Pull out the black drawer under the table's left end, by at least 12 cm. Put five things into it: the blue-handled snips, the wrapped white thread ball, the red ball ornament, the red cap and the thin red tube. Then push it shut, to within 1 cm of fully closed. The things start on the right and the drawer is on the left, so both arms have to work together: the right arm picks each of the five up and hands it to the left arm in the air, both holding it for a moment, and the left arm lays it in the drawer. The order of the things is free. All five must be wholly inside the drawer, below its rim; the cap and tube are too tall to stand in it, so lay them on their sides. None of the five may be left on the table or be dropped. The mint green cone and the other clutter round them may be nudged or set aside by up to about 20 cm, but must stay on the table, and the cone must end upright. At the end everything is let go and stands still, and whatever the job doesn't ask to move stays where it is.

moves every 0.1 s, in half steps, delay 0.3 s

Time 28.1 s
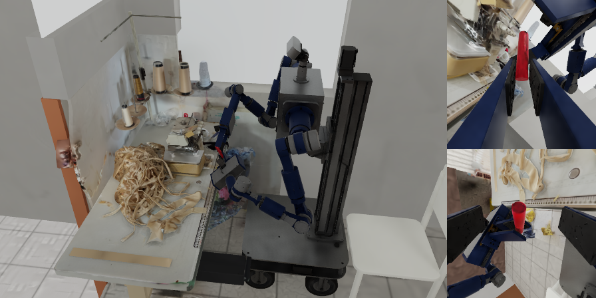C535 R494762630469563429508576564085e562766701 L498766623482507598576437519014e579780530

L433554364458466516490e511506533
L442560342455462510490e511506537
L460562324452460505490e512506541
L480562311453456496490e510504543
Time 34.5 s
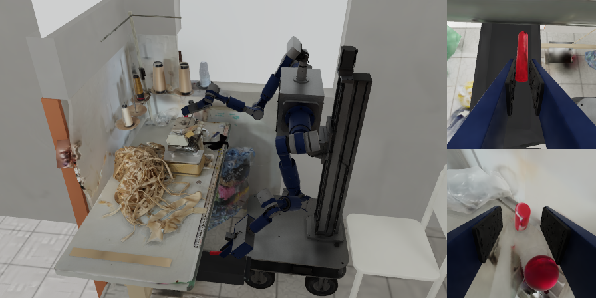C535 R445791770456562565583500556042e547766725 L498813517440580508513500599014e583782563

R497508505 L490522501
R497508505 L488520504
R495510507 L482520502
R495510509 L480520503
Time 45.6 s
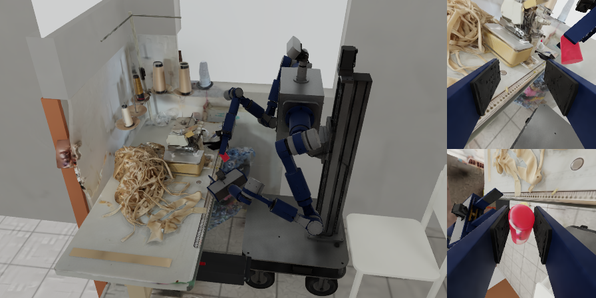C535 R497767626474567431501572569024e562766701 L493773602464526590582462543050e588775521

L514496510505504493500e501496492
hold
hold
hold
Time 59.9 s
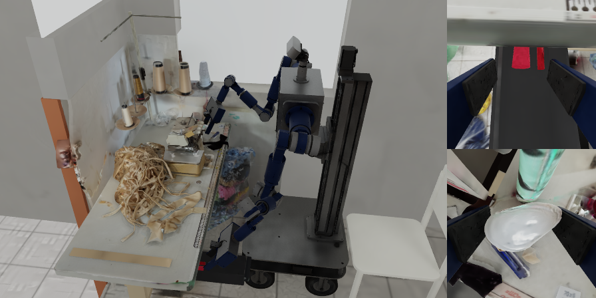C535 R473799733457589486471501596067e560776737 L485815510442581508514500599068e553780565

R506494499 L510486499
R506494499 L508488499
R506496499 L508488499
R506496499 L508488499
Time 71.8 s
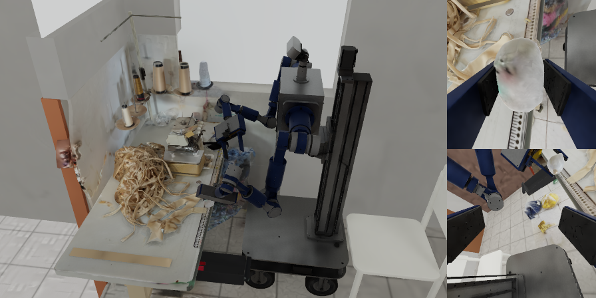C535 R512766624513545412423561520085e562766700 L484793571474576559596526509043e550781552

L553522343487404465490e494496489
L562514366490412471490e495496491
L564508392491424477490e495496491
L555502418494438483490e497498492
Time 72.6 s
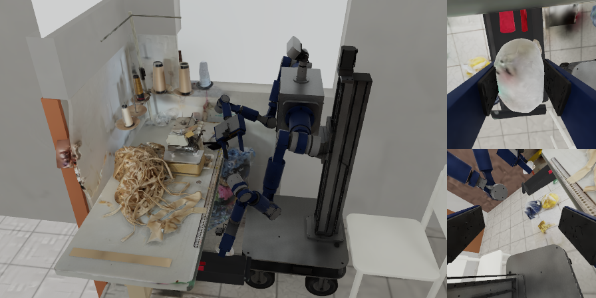C535 R512766624513545412423561520085e562766700 L501804512477597505522500598043e548779547

hold
hold
hold
R498524527509498509500e500506512
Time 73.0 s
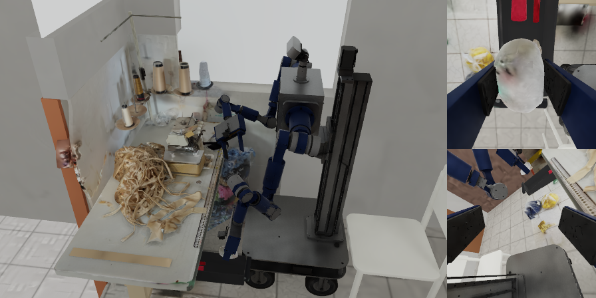C535 R512766624513545412423561520085e562767702 L503804509479598503514500599043e547779547

R489578598538496527500e494518543
R479622687568492539500e486528577
R476622739582492541500e483528595
R482586735575496532500e486522591
R492544663551498517500e490512562
R497514567521500505500e496504527
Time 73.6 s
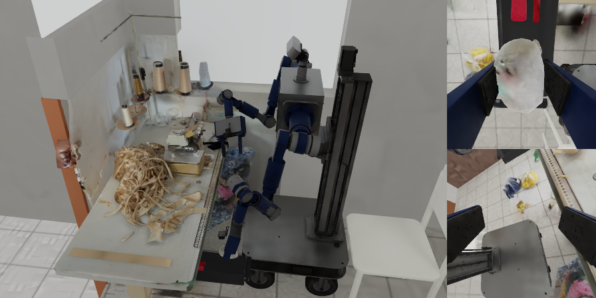C535 R510784651505574433412535532085e561770711 L503804509479598503514500599043e547779547

R500502512
hold
hold
hold
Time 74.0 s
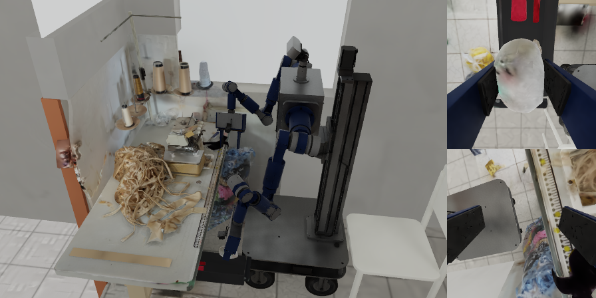C535 R508793679496591459409514538085e559773722 L503804509479598503514500599043e547779547

R485506522506502501500e491496507
R450518580522504501500e468486520
R417522647538508499500e441470538
R407508690546512496500e426456549
R420488699545514492500e426448551
R445474671537512491500e438450545
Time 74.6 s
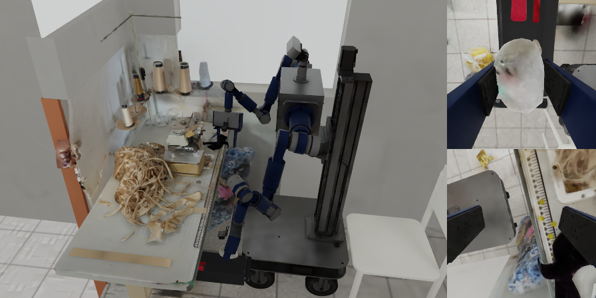C535 R501795690495595469409508541085e554771725 L503804509479598503514500599043e547779547

R471476609521508493500e462466530
R490488544508504497500e485486510
R499498508
hold
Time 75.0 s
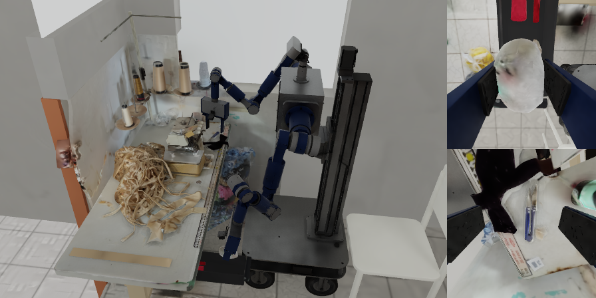C535 R486793727499600498413500549085e541762734 L503804509479598503514500599043e547779547

hold
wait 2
R500506500500500500460 L494510501
R500514500500500500460 L486520502
R500518500500500500474 L484524502
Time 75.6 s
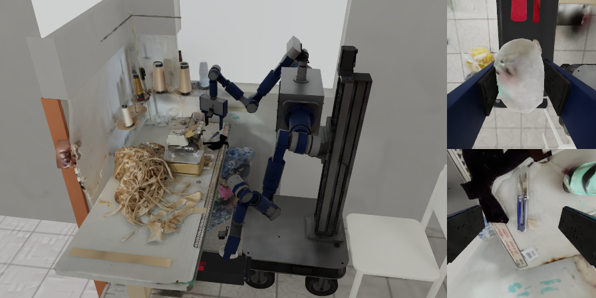C535 R486792730500600500413500550085e540761735 L503804509479598503514500599043e548779547

R500516500500500500488 L488522502
R500514500500500500495 L488522504
R500514500 L486524504
R500516500 L486524502
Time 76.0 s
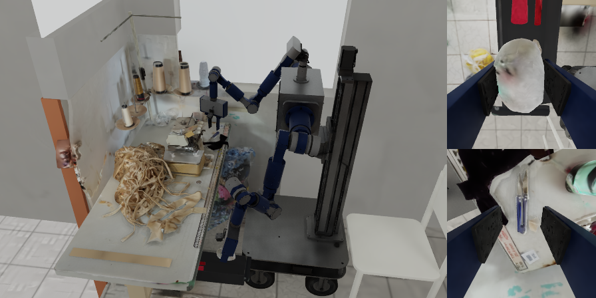C535 R486795730500600500413500550041e541762735 L501807509479598502514501599043e549780548

R500516500 L486524502
R502516500 L484524502
R502516500 L484524502
R500516500 L486522502
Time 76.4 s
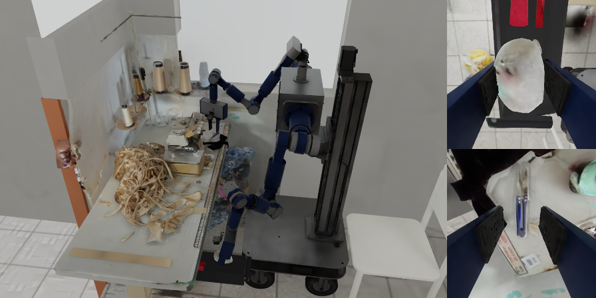C535 R486798730499600500413500550039e542763735 L498812510479598502514501599043e550780550

R500514500 L488524504
R500514500 L488524502
R500516500 L488524502
R500514500 L486524502
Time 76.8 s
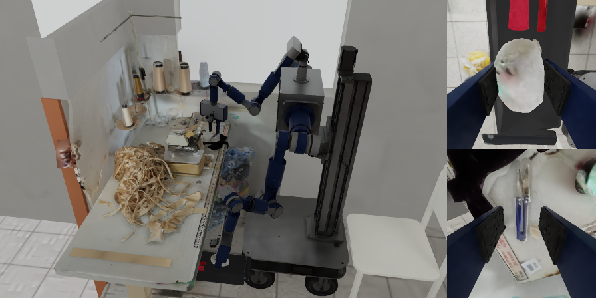C535 R486801730499600500413500550039e544764735 L495817510479598502514500599043e551781551

R500514500 L486526504
R500516500 L488526504
R500510500 L492516501
R500510500 L496518501
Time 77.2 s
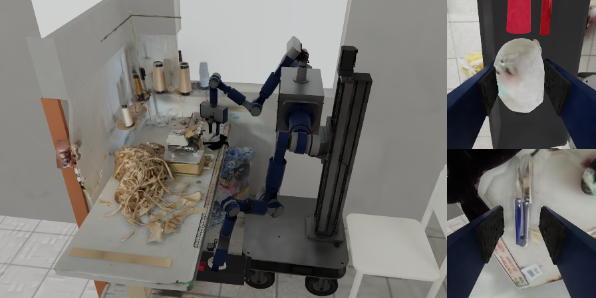C535 R486804730499600500413500550039e545765734 L492822510479598502514500599043e552781552

R500516500 L496524501
R500518500 L496528501
R502512500 L496520501
R502506500500498500461 L500508500500500500514
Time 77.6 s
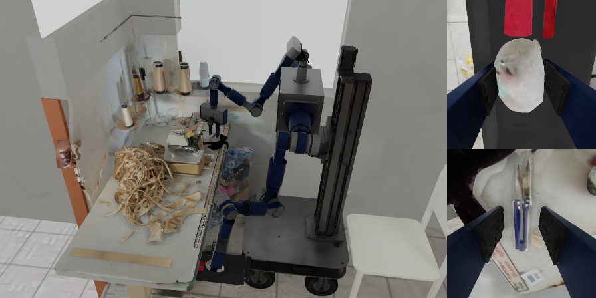C535 R486807730499600500413500550039e546766734 L490827511479598502513500599043e553781553

R500502500500498500461 L500502500500500500512
R498500500500500500482 L500500500500500500507
R500500500500500500482
R500500500500500500482
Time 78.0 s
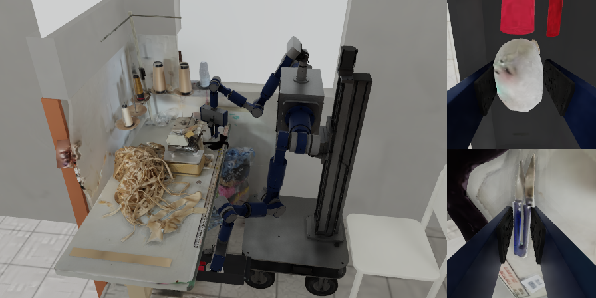C535 R486809730500600500413500550018e547767734 L490830511479598502513500599052e554781554

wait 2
R500496500 L502488500
R500490500 L504476499
R500488500 L506472499
R500490500 L504474499
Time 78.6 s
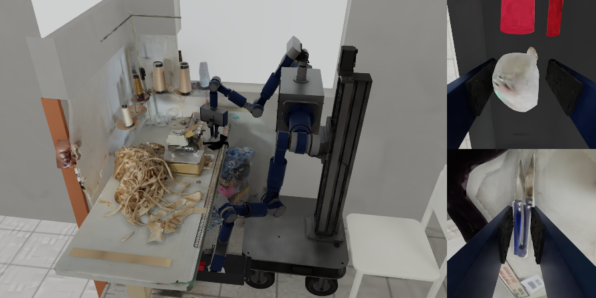C535 R486809730500600500413500550018e547767734 L490830511479598503513500599055e554781554

R500490500 L508476499
R500490500 L512476498
R500490500 L514476498
R500488500 L512474496
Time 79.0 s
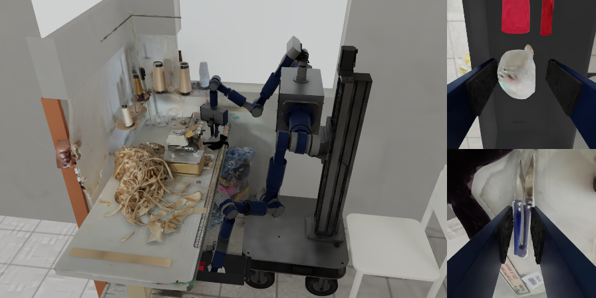C535 R486807730500600499413500550018e546767734 L492825511480598503514500599055e553781553

R500488500 L512474496
R498490500 L514476498
R500490500 L514478498
R500490500 L516478498500500500487
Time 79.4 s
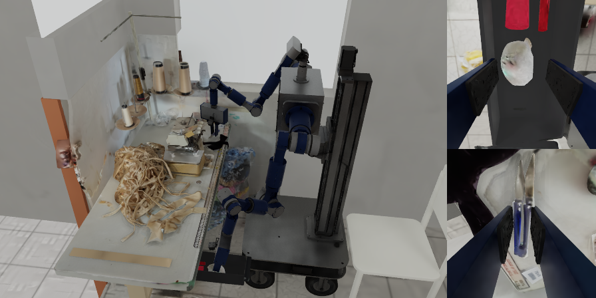C535 R486805730500600499413500550018e546766735 L494820511480598503513500599055e552781552

R500490500 L518480498500500500487
R500490500 L518482498500500500495
R500492500 L516484496
R498492500 L514486496
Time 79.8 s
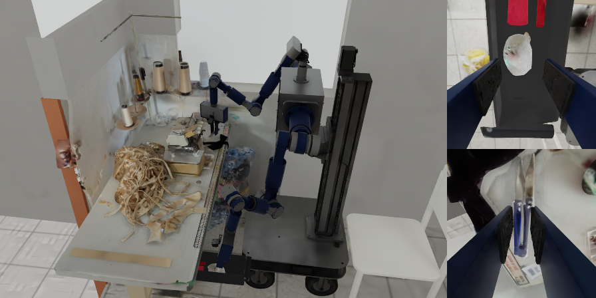C535 R486803730500600499413500549018e545765735 L498815510480598503513500599046e551781551

R500492500 L514488498
R500494500 L512488498
R500496500 L512490498
R500494500 L510492499
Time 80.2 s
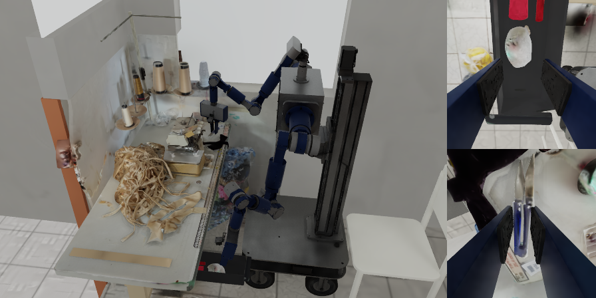C535 R486801730500600499413500549018e544764735 L501812510480598503513500599043e551781550

R500494500 L508492499
L506494499
R500492500 L512490498
R500486500 L518484498
